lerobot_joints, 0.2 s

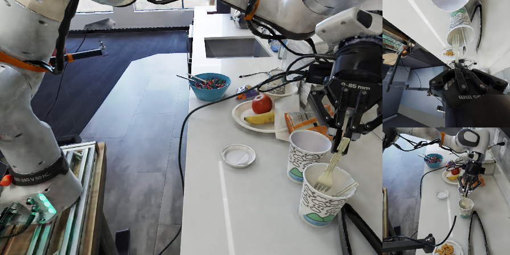R joints 1 38 -19 -70 -30 85 116, 585 -301 203, -48 -55 -69, 76 -64 -2, 9. Camera 292 -540 446, 17 82 -55, 97 -23 -4
{"j1.pos": 1.2, "j2.pos": 38.2, "j3.pos": -19.2, "j4.pos": -70.2, "j5.pos": -30.2, "j6.pos": 85.4, "j7.pos": 116.4, "grip.pos": 10}

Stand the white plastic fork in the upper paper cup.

{"j1.pos": 1.3, "j2.pos": 37.7, "j3.pos": -18.7, "j4.pos": -75.5, "j5.pos": -29.3, "j6.pos": 90.4, "j7.pos": 120.3, "grip.pos": 0}
